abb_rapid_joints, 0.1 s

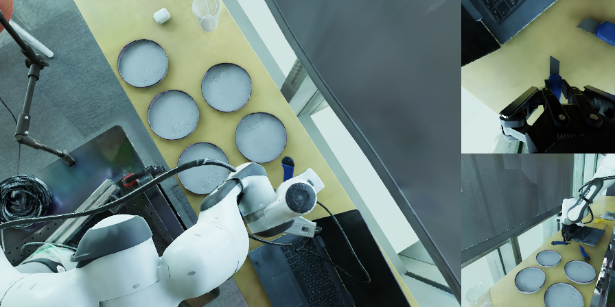R joints -20 58 9 -93 -14 153 -56, 662 -126 39, 6 0 -100, -79 61 -5, 28. Camera 500 -61 1185, 7 12 -99, 87 -49 0
MoveAbsJ [-19.8,57.8,9.2,-93.0,-13.6,153.3,-55.7], vmax, fine, tool0;
g_MoveTo 27.8;

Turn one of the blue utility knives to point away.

MoveAbsJ [-17.3,55.6,7.1,-94.5,-8.6,151.2,-43.5], vmax, fine, tool0;
g_MoveTo 0.0;
